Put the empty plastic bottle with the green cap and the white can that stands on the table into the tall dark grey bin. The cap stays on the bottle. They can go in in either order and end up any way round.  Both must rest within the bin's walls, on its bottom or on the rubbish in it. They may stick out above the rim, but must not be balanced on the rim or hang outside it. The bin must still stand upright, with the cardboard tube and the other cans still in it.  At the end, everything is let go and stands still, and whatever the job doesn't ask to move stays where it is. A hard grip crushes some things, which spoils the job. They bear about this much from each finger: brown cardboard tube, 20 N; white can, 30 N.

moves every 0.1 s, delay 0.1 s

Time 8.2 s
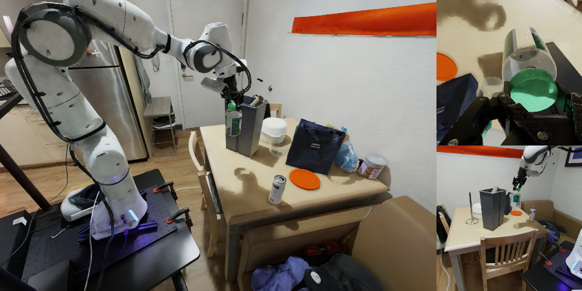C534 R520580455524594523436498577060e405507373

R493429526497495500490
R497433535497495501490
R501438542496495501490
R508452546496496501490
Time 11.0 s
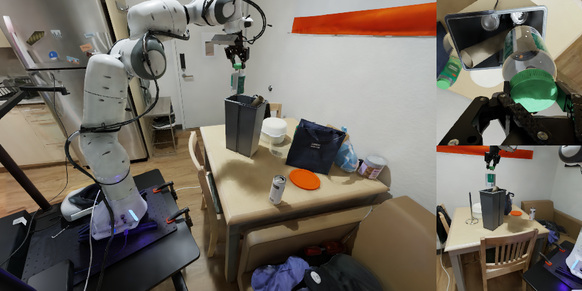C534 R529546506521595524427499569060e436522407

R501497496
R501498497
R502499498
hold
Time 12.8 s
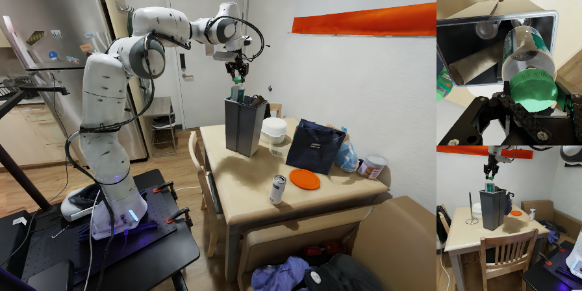C534 R530566508520596521427500568060e436521406

R491537488
R491533489
R492527489
R493519489
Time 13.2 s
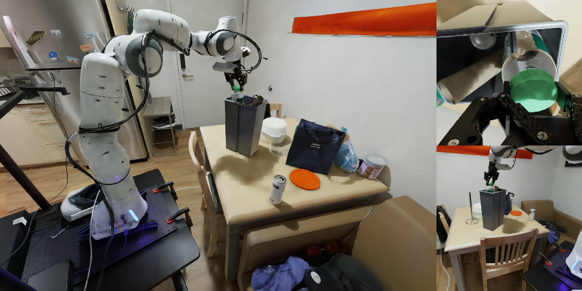C534 R529578508520596521427500568060e434520405

R493515489
R494512490
R495510490
R495510491
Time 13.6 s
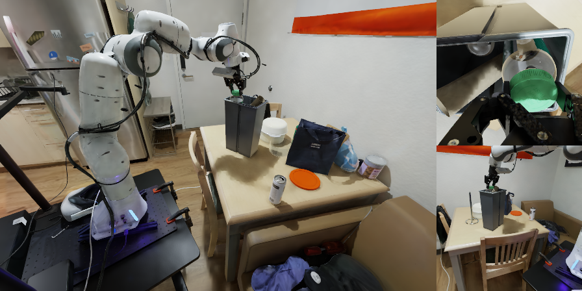C534 R528583507520596521426500568060e434519404

R496509491
R496510491
R497510491
R497507491
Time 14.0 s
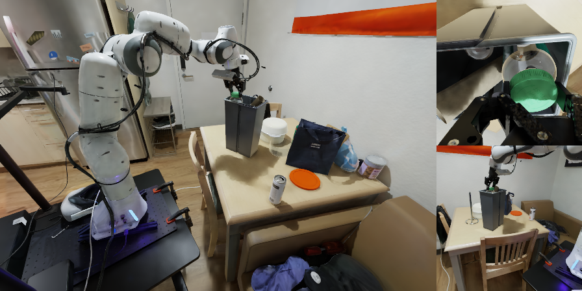C534 R528585507520596521426500568060e434519404

R498505492
R498503492
R498502492
R498501492
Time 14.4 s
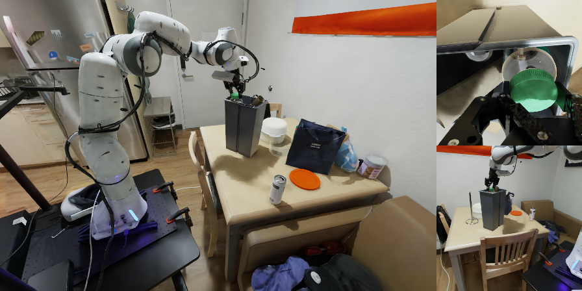C534 R528587507520596521426500568060e433519404

R498501492
R498501492
R498502493
R498503494
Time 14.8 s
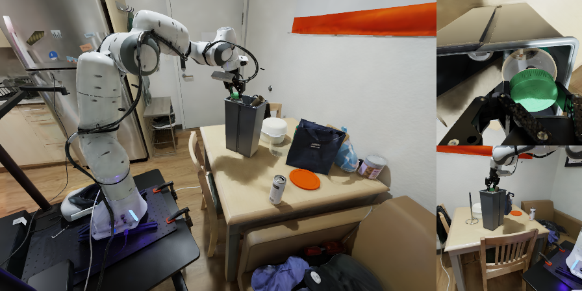C534 R528586506522595523427500568060e432518403

R498504497
R498503499
R498502501
R499501501
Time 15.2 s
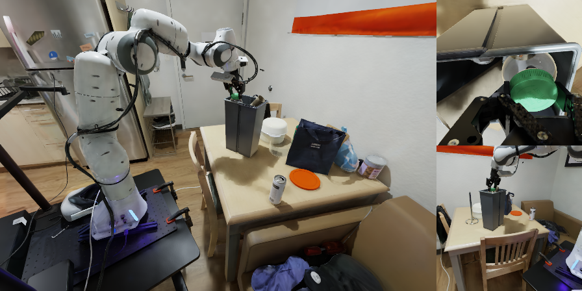C534 R527587505522595522427500569060e431517402

hold
hold
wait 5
R500500501500499501514
R500500501500499501513
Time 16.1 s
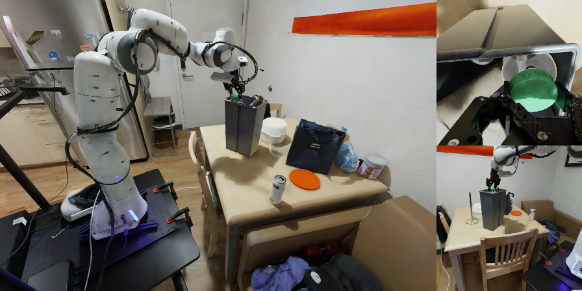C534 R527587505522595522427500569060e431517402

R500500501500499501513
R500500501500499501508
hold
hold
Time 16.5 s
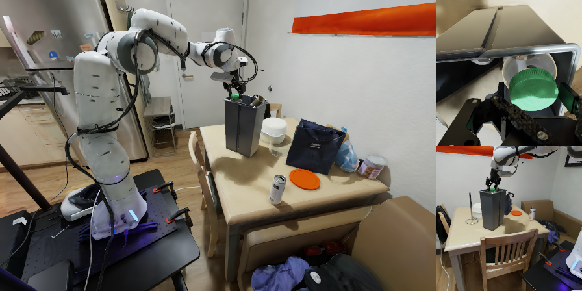C534 R527587505522595522427500569073e431517402

hold
hold
hold
R501501501
